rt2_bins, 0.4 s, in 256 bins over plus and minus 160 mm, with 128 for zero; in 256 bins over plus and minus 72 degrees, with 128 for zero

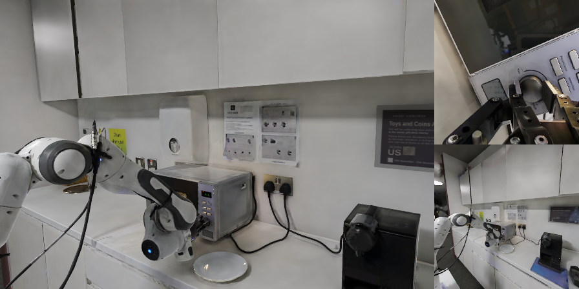R 778 -32 88, 98 16 -13, 18 -41 89, 30. Camera -122 -770 564, 80 59 -13, 59 -81 -2

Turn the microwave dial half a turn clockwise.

0 128 128 128 196 141 123 255
